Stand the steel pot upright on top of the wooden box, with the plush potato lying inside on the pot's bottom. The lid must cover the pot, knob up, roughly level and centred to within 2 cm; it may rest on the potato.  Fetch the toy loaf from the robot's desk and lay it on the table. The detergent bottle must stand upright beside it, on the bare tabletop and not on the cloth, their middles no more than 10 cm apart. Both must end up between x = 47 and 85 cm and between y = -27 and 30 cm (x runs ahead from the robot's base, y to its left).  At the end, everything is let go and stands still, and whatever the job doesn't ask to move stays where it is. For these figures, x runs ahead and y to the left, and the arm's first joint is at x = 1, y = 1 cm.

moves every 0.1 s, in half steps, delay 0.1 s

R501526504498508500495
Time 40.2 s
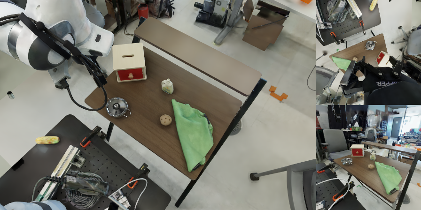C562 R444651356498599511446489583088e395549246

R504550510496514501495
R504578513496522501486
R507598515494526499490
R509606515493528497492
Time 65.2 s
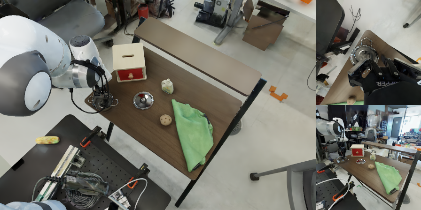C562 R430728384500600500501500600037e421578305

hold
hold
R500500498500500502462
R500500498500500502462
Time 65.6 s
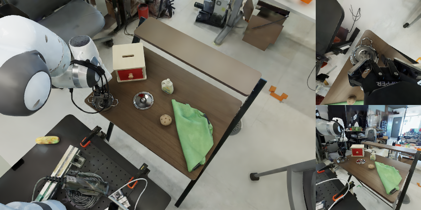C562 R430728384500600500501500600036e421578305

R500500498500500502465
R500500498500500502475
R500500498500500502484
R500500498500500502491
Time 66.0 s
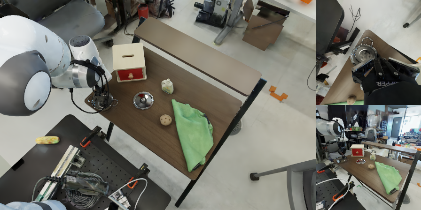C562 R430728384500600500501500600009e421578305

R500500498500500502491
R500500498500500502491
hold
hold
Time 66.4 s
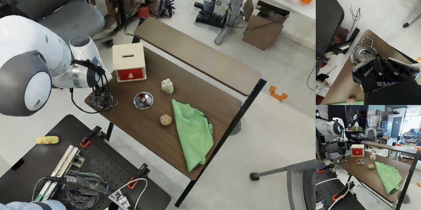C562 R430728384500600500501500600008e421578305

hold
hold
R498478498
R498454498
R498410500500488500491
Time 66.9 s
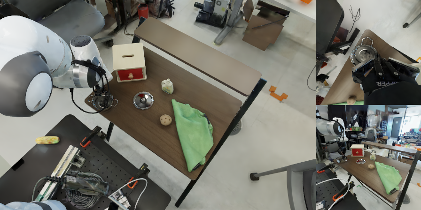C562 R430727384500600500501500600008e422576304

R498372500498476498491
R502342502496466499491
R507328503496462499491
R514330514496460499491
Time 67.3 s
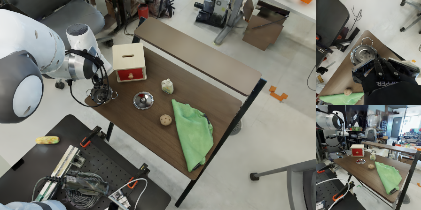C562 R430710387499600501488499599008e421570297

R520338525496460499491
R529358552496460499491
R537376575498460498491
R540414591496462499491
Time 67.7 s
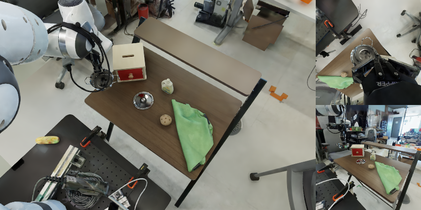C562 R435689393500600501468499595008e419565291

R541448597496466501491
R539476599496470501491
R541504601494472501491
R544518602494472501491
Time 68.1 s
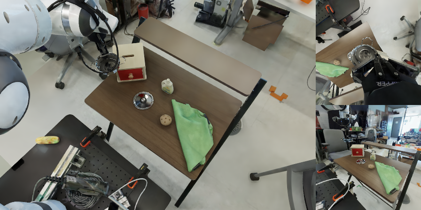C562 R440682405500600502453498588008e422569295

R546526604496472499491
R544534602496472499491
R541540599495472497491
R538542591495472497491
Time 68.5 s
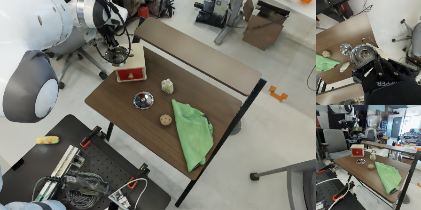C562 R446687417498600502442498581008e426580304

R528532572495478497491
R520530559495482497491
R516528548495484495491
R513524540495486495491
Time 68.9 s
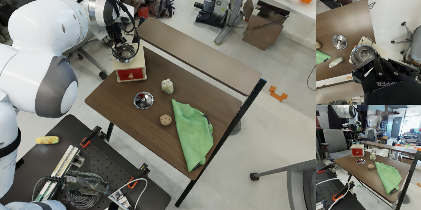C562 R450693425497600502434497575008e429590311

R510522533495488495491
R509516527495490495491
R508508521497492494491
R505506515497494492491
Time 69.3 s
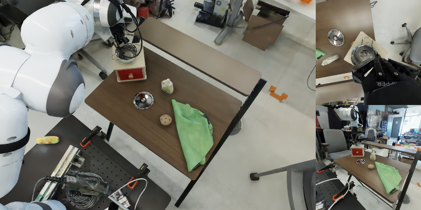C562 R451697428497600502431497572008e430596314

R504506510495496493491
R501508508495496493491
R501510508495496493491
R501510506497498492491
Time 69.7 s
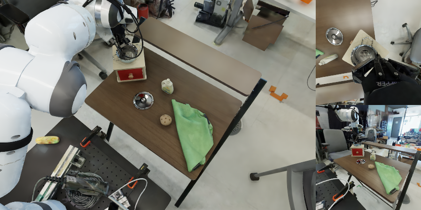C562 R451699429497600501430497572008e430598315

R503504506497498494491
R503504506497498494491
R503504506497498494491
R503504506497498494491
R503504506497498494491
R501504504497498494491
R500504502
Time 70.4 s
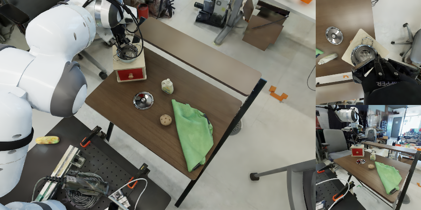C562 R451700430498600501429498571008e430599316

hold
hold
hold
hold
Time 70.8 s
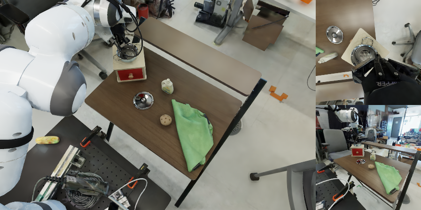C562 R451700430500600500429500570008e429599316

hold
hold
R502500498498502500523
R502500498498502500523
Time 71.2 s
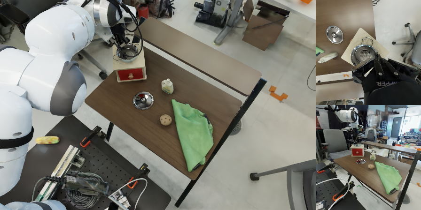C562 R451700430500600500429500570009e429600317

R500500498500502500523
R498496500500502500514
R498494502500500500505
R498492502
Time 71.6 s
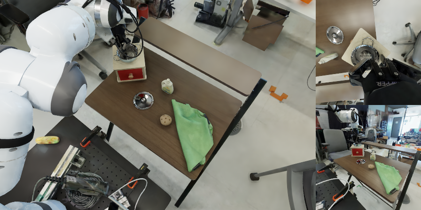C562 R451701430500600499429500571032e429600317

R498494500
R498496498
hold
hold
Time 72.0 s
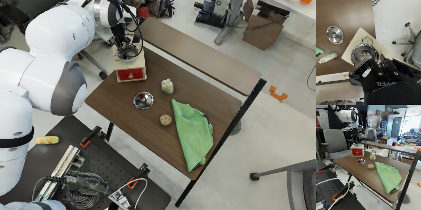C562 R451700430500600499429500571031e429600317

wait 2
R500472498
R500446498
R508406485500508500500
R513376471500514500500
R527396445500520502500
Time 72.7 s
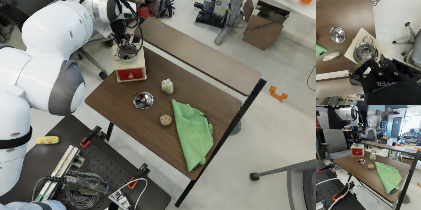C562 R453691430501600499431501572031e429596315

R538428423501522504500
R544464401499524504500
R532490413499518504500
R530506414501518504500
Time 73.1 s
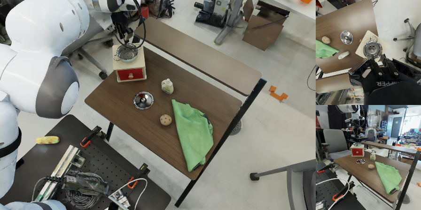C562 R460681421501600498439502579031e430587309

R528512414502518502500
R533516407504520501500
R525510421504516501500
R527510418504518501500
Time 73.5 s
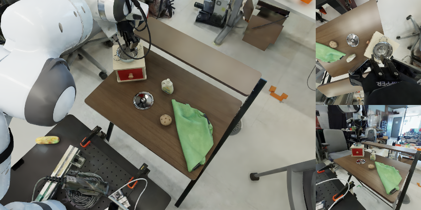C562 R466683412501600498445502584031e432581303

R528514416504518501500
R533518409504520501500
R524514425504516501500
R526516423504518501500
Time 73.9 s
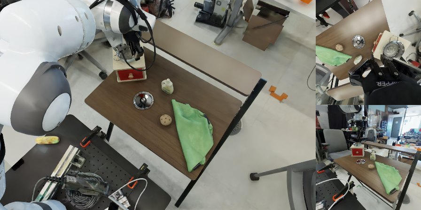C562 R473686401501600497453503588031e433576298

R527518422506520501500
R532524415506522501500
R525518429506518501500
R526520427506518501505
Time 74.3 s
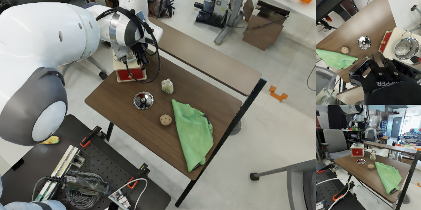C562 R479690391501600497461503592031e434573294

R526522427506518501505
R531526420506520501500
R523520433506516501500
R525522433506518501512
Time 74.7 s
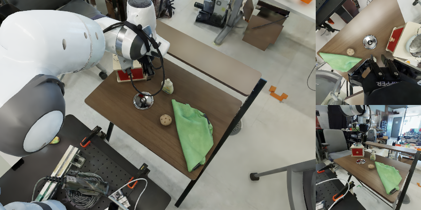C562 R485694382500600497468503595037e435571291

R525524431506520501512
R530528424506522501510
R522520437506518501500
R526524435506518499512
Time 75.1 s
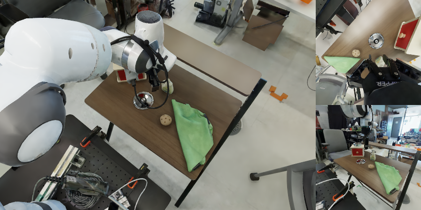C562 R491699372500600497476503597049e436571288

R526526435506518499512
R530532428506520499510
R523524441506518499500
R523526441506518499512
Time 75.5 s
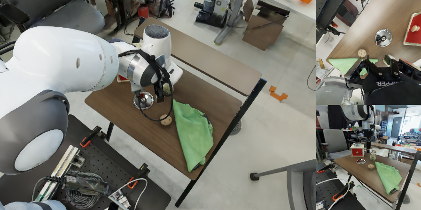C562 R495703365500600497483503599061e438570287

R521528446506518501512
R520530448506518501510
R520528452506516499500
R516526463506512499500
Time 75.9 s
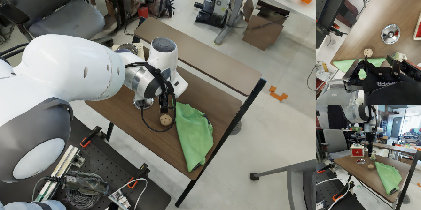C562 R501707355500600497492503600073e440570285

R509526472506510499507
R507524481506510499507
R506524485506510499506
R504522489506508499500
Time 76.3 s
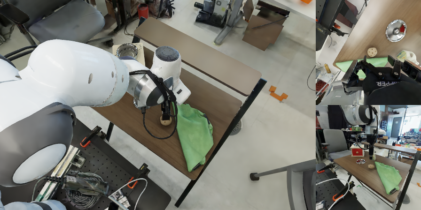C562 R502710352500600497495503600080e441571285

R504522489506508501500
R504522489506508501500
R506522489506508499500
R505518491506506499500
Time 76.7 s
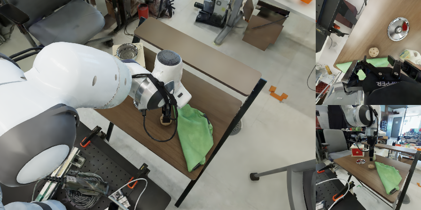C562 R503712350499600497498503600080e442572285

R501514494506504499500
R500510498506504499500
R500506498506504499500
R500506498506504499500
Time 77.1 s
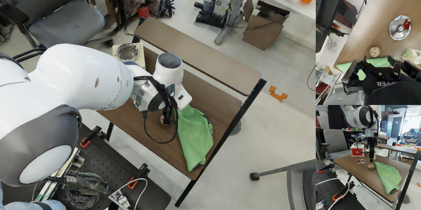C562 R504713349500600497499503600080e443572285

R498506498506504499500
R498506498
R498504498
hold
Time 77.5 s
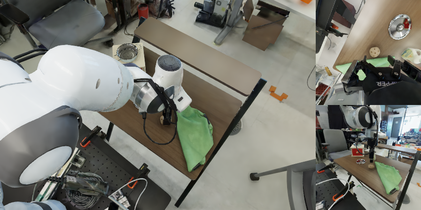C562 R504714349500600499501501600080e443572285

hold
R498496502
R498496502
R498496502
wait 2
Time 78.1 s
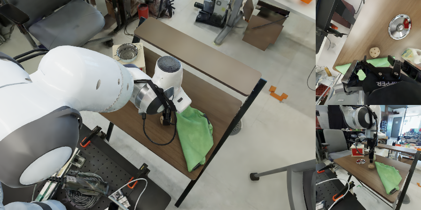C562 R504714349500600500501500600080e443572285

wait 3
R502516498
R501536496
R501536496
R502548498
R502552500
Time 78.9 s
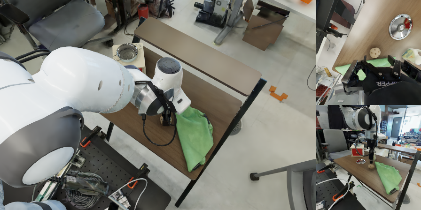C562 R503717349500600500501500600080e444573285

R504552501
R504546501
R506540501
R509536503
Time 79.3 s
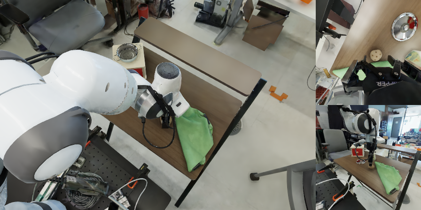C562 R503722348499600500501500600080e445575287

R511534502
R512534502
R513534504
R513532504
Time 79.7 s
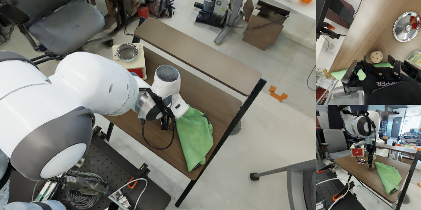C562 R502724348499600500501500600080e446577287

R515526504
R515522504
R515518506
R515516506
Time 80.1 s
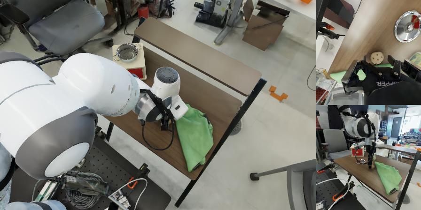C562 R502726348499600501501499600080e447578288

R515516504
R515516504
R512516502
R509512503
R505506503
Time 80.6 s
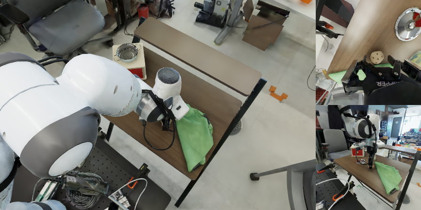C562 R503727348499600500502500600080e448579289

hold
hold
R500496500
R499496496
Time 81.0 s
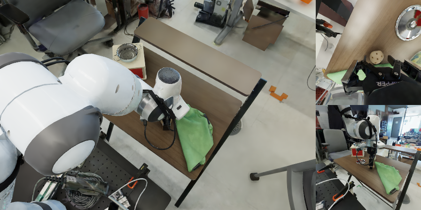C562 R504728349500600500501500600080e448580289

R499498496
R499498496
R497498496
R498498498
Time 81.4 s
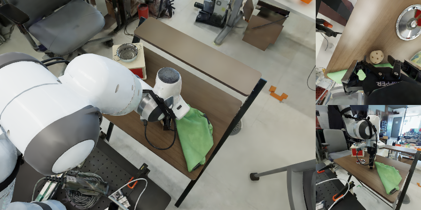C562 R504728349500600500501500600080e448580290

R498498498
R498498498
R498498498
R498498498
R498498498
R498498498
R498498498
R498498498
R498498498500500500460
R498498498500500500460
R498498498500500500460
R498498498500500500460
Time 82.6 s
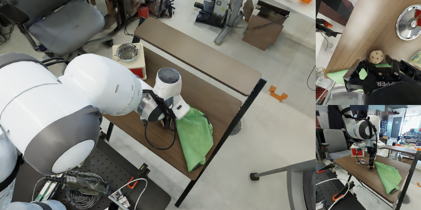C562 R504728349500600500501500600058e448580290

R498498498500500500460
R497498496500500500460
R495498497500500500460
R498498498500500500460
